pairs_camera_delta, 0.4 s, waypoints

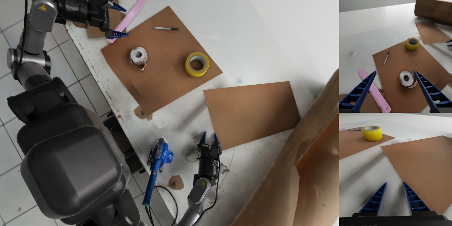R 210 115 917, 17 -77 62, 98 21 -1, 46. L -187 -380 736, 81 -7 58, 14 99 -7, 101. Camera 933, 0 -7 -100

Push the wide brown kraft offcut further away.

R: position x=+20 y=-15 z=+1 rotation rx=+0.1 ry=+0.1 rz=+2.2 grip=+1
